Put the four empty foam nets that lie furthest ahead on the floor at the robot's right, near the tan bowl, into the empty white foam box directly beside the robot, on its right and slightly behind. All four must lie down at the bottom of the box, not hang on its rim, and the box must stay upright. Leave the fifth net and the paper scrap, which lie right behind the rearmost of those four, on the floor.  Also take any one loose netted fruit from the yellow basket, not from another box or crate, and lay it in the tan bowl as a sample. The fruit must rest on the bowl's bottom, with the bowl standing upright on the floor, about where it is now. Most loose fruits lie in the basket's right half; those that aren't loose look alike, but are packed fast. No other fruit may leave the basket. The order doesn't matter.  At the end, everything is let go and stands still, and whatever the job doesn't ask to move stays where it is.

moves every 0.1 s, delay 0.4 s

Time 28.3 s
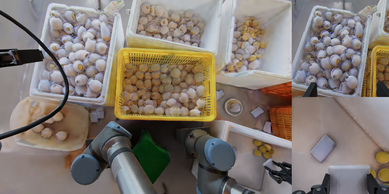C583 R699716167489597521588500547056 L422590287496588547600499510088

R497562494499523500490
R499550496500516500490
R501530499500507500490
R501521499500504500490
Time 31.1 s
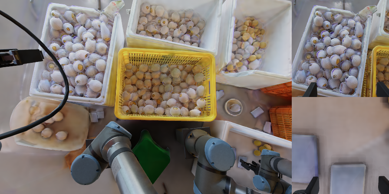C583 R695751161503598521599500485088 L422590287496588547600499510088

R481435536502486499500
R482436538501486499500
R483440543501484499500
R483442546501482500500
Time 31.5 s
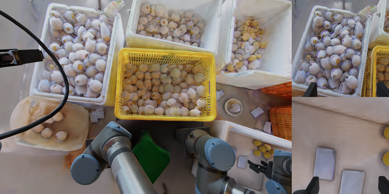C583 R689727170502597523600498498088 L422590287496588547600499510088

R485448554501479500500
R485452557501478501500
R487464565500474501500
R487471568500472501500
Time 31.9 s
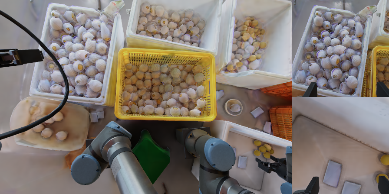C583 R683703184499597524599497516088 L422590287496588547600499510088

R489487573500468501500
R489496574500467501500
R489512573499465501500
R489520572499465501500
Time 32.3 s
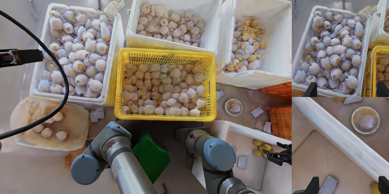C583 R678687205491597524590497544088 L422590287496588547600499510088

R488532567499465501500
R487537566499465501500
R485545560499465501500
R484547557500466501500
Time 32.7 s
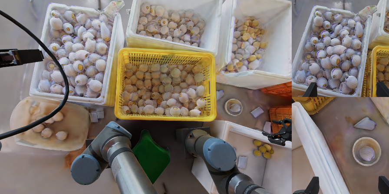C583 R674686232482597518563498577088 L422590287496588547600499510088

R482553552500466502500
R481556549500467502500
R480560544500468502500
R479562540500469502500
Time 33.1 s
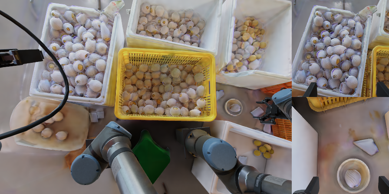C583 R670700256475597507524499597088 L422590287496588547600499510088

R479566535500471502500
R481567531500474502500
R486559520500482501500
R491549512500489501500
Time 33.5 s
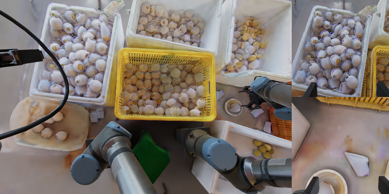C583 R663720273473596497483498599088 L422590287496588547600499510088

R496528503499496500500
R498513501
R499502499
R499501499
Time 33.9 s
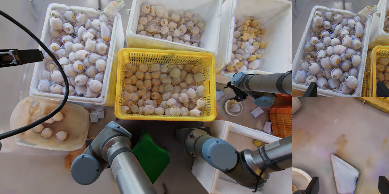C583 R657743284473596489455497589088 L422590287496588547600499510088

hold
R499501498
hold
hold
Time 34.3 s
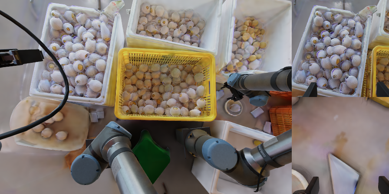C583 R657746285473596488453498588088 L422590287496588547600499510088

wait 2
R500511500
R500522500
R500533500
R500535500
R500535500
R500533501
R500524501
R501517501
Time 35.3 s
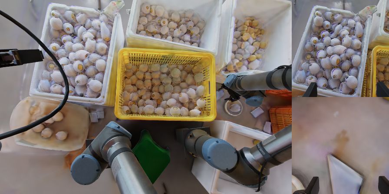C583 R656756284473596488453498588088 L422590287496588547600499510088

R501510501
R501509501
R501505501500500500460
R501502501500500500460
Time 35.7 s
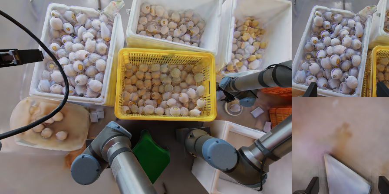C583 R656765284473596488453498588088 L422590287496588547600499510088

R501500501500500499460
R500500501500500499460
R500500501500500500460
R500500500500499500460
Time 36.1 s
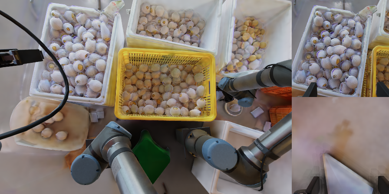C583 R656768284473596488453498588078 L422590287496588547600499510088

R500500500500499500460
hold
hold
hold
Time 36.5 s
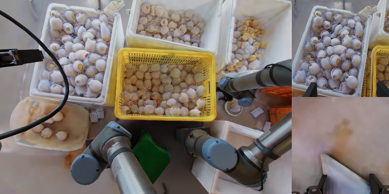C583 R656768284474596487453499588065 L422590287496588547600499510088

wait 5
R501488499500502500490
R501477498
R502454492499508501490
R503441488499512502490
R504427481499518502490
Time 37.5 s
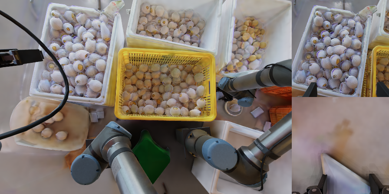C583 R656768284474596487453499588065 L422590287496588547600499510088

R505425478500520502490
R504425472500522502490
R504426470500523502490
R502428467500522502490
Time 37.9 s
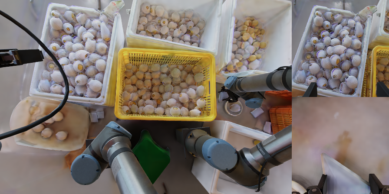C583 R657752281471595489462499593065 L422590287496588547600499510088

R502429464500522502490
R500432459500521502490
R499434456500520502490
R497439450500519501490
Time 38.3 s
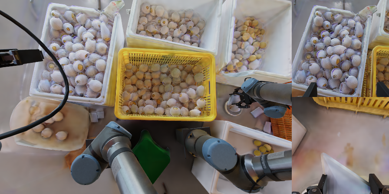C583 R658725271466594497489499599065 L422590287496588547600499510088

R495444446501518500490
R493453438501516499490
R491460434501514499490
R489476427500511499490
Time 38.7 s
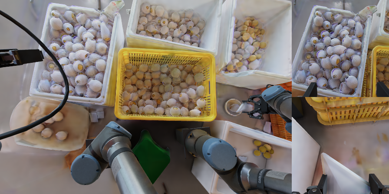C583 R658701256464593506515500599065 L422590287496588547600499510088

R487489424500510498460
R487509424500507498460
R487521427500505497464
R500500500500500500481
